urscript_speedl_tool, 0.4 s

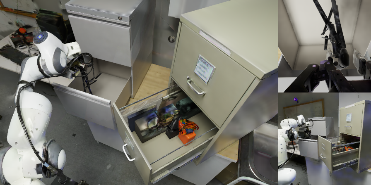R -335 718 781, 20 89 42, -92 2 39, 33. Camera 1113, 0 77 64, 100 0 0

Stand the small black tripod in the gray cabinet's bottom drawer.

speedl(in_tool([0.037, 0.001, 0.114, 0.00, 0.11, -0.01]), a=5)
rq_move(254)
